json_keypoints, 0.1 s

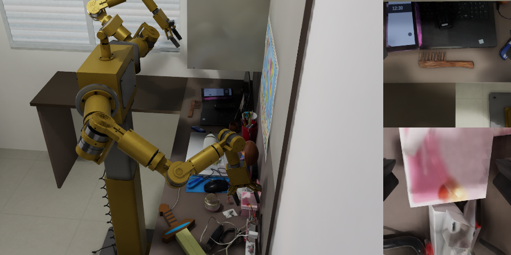R 613 -312 73, 32 0 -95, 95 -5 32, 78. L 205 561 450, 58 2 -81, 1 -100 -2, 91. Camera 485 -1560 1322, -8 82 -56, 100 10 0
{"right": {"points": [575.0, -311.2, 187.1, 567.1, -309.2, 57.8, 659.6, -313.8, 89.0]}, "left": {"points": [135.7, 558.9, 547.4, 205.6, 505.9, 448.5, 205.0, 616.8, 450.8]}}

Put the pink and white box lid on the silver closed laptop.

{"right": {"points": [576.7, -310.2, 183.9, 567.9, -308.6, 54.3, 662.2, -313.1, 86.2]}, "left": {"points": [135.7, 558.8, 547.4, 205.5, 505.8, 448.4, 204.9, 616.8, 450.8]}}
